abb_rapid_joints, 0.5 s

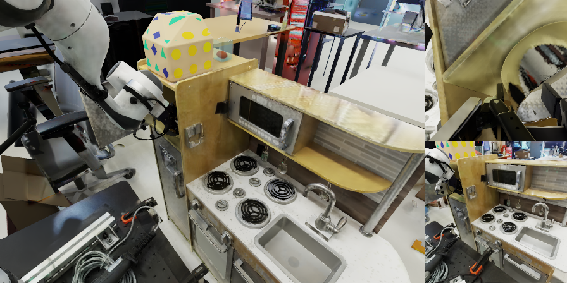R joints 48 36 -17 -111 -63 163 139, 596 356 228, 58 -9 -81, 58 75 33, 49. Camera 228 -339 761, 47 64 -61, 80 -59 0
MoveAbsJ [48.1,36.5,-16.6,-110.8,-63.4,162.5,139.1], vmax, fine, tool0;
g_MoveTo 49.2;

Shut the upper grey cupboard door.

MoveAbsJ [48.8,31.4,-16.0,-114.6,-62.5,160.6,137.8], vmax, fine, tool0;
g_MoveTo 49.3;
